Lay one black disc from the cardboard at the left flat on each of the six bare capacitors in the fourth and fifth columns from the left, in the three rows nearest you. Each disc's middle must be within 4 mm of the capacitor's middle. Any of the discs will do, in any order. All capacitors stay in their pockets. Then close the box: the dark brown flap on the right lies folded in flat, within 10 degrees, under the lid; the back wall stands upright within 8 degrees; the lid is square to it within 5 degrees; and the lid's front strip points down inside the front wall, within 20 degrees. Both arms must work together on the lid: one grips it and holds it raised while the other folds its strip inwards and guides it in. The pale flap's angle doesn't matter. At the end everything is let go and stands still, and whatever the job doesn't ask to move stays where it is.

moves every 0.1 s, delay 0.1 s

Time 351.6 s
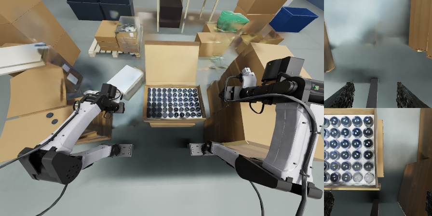C570 R589605308499590544600502499094 L430654303497598519600503500046

L455500483499491502500
L456500482498491502500
L456500482498491502500
L457500482498491501500
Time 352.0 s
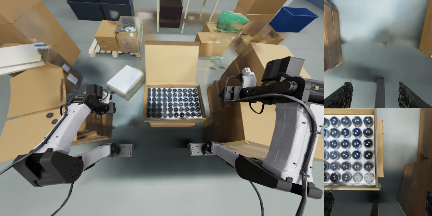C570 R589605308499590544600502499094 L414653302493598518599504513049

L458499483498491501500
L459499485499492501500
L460499487499492500500
L459498490499492500500
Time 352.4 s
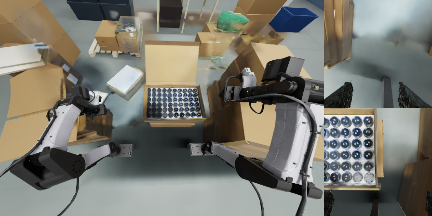C570 R589605308499590544600502499094 L400653298490598516597506525049

L458497492500491500500
L460497493500491500500
L460497493501491500500
L459497494501491500500
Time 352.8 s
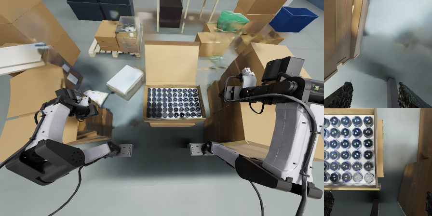C570 R589605308499590544600502499094 L385653295487598513593507536049

L459497494501491501500
L458497495501491501500
L458497494501491501500
L457497494501490501500
